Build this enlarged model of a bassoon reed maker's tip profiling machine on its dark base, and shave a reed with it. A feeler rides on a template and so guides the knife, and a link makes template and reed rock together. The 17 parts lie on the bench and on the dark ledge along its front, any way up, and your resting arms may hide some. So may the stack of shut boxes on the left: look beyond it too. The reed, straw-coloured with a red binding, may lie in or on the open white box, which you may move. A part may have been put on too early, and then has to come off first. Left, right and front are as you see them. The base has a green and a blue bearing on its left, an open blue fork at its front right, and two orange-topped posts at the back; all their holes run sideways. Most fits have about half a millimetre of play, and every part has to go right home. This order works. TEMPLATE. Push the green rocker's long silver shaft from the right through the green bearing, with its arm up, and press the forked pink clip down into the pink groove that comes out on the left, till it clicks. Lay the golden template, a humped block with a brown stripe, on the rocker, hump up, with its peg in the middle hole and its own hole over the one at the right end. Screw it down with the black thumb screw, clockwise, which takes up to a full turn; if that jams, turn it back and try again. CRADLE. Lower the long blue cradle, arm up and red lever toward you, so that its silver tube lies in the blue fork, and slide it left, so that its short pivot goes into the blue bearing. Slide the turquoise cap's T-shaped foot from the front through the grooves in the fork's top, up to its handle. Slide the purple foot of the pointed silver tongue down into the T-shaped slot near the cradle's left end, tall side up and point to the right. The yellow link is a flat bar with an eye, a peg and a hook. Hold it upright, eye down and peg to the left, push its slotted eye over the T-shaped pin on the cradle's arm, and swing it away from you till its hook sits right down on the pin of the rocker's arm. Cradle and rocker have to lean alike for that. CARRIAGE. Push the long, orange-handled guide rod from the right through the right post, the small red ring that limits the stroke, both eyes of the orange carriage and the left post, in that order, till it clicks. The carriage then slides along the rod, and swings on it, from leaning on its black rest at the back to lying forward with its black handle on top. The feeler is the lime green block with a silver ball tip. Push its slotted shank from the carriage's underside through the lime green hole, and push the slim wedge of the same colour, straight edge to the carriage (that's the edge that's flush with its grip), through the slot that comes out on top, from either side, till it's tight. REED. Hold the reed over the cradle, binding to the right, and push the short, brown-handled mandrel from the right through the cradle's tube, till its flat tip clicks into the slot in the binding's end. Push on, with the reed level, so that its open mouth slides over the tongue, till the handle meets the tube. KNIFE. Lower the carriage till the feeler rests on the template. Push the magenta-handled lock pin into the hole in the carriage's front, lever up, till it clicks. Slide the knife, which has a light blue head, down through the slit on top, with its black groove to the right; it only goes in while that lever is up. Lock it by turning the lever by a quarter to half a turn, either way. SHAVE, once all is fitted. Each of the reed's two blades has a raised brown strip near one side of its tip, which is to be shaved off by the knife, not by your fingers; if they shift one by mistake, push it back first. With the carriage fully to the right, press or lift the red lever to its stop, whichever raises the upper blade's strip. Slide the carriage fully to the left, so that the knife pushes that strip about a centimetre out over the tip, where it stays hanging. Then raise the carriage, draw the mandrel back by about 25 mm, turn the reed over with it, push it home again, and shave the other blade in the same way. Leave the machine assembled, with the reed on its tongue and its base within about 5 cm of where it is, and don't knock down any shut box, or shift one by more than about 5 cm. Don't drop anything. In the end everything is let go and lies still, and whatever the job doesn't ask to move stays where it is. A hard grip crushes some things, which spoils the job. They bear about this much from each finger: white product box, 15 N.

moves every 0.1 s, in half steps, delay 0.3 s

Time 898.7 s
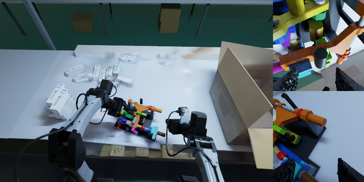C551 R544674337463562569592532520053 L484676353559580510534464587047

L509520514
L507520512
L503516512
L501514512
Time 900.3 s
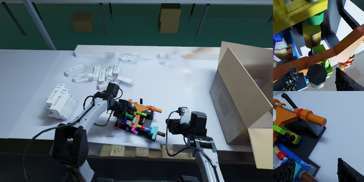C551 R544674337463562569592532520053 L489682355560579511534462586047

hold
L500498500500500498460
L500498500500500498460
L500498500500500498472
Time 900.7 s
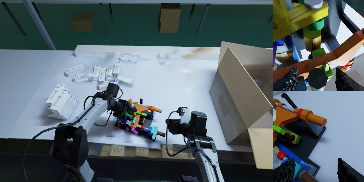C551 R544674337463562569592532520053 L489683355558580512533463587047

L502500498498500500481
L502500498498500500481
L500498498498500498481
hold
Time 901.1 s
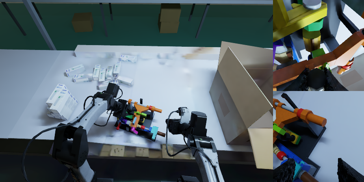C551 R544674337463562569592532520053 L489683356558580513533462586020

hold
L502500498
L502500496
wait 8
R494502504500492498500
R486506509502484496500
R475510513504468492494
R465510520507458488494
R459504526513450487487
R455496530519444487490
R451492530525442489485
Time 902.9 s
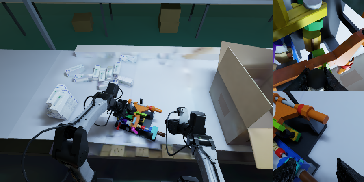C551 R543677338460564565591531526049 L489683356558580513533462587020

R449490531530440491490
R449492531532440492485
R449492531532440494490
R449494531534440496486
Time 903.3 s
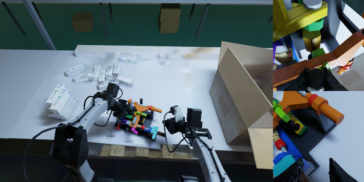C551 R538681340449566556585526547031 L489683356558580513533462587020

R447494529536440498490
R447496527536440502486
R445498525538442504491
R447498523538444506500
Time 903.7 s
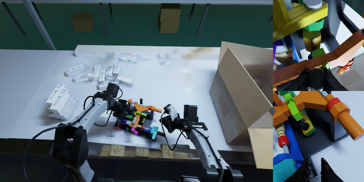C551 R532684344437563547570518569012 L489683355558580513533462587020

R447498521536448506500
R461490516530462507500
R463486516522472507500
R465486514516480507500
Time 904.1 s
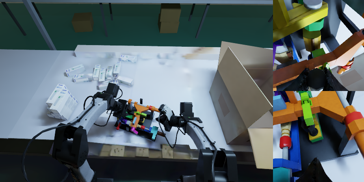C551 R526687347427557537550509586000 L489683355559580512533462587020

R463490516512484507500
R469492514508488506500
R473490513506492506500
R475490513504494506500
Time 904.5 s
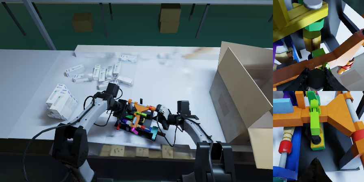C551 R522687348422553533540501592000 L489683355559580512533462587020

R473492513502494506500
R473494513500496506500
R479496513
R485496513
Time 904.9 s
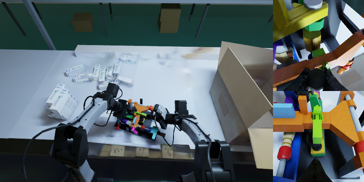C551 R519687349421552533537497593000 L489683355559580512533462587020

R490498510
R490498508
R490498508
R490498508
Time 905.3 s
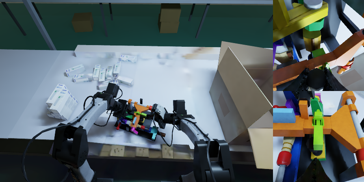C551 R517686350420551532536497593000 L489683355559580512533462587020

R492498506
R494494504
R496494500
R496496500
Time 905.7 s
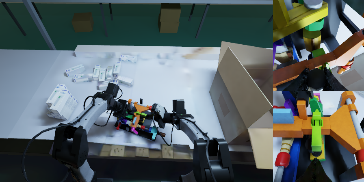C551 R516687351420551532536498593000 L489683355559580512533462587020

hold
hold
hold
hold
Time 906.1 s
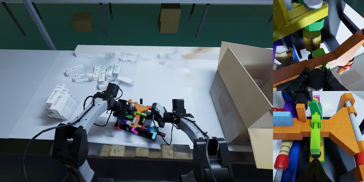C551 R516686351419550532536498593000 L489683355559580512533462587020

hold
R498500500 L502498500
R496500500
R494500502
R492500502 L502498500
R492500504
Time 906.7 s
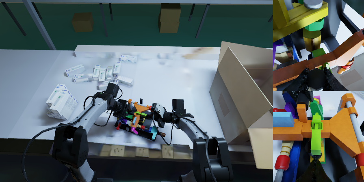C551 R515686351419550531535499594000 L489683355559580512533462587020

R492500504 L502498500500502500490
R494500506 L504498498
R496502506 L504498500
R496502506502502496500 L504498500
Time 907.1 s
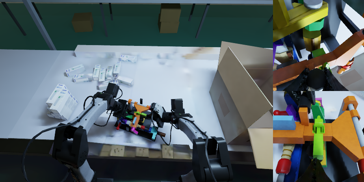C551 R514686351418549531534499594000 L489683355559580512533462587020

R498502506 L506498498
R498500506502500496500 L506496498
R496500506 L506496498500502498490
R496498504504500498500 L508496498
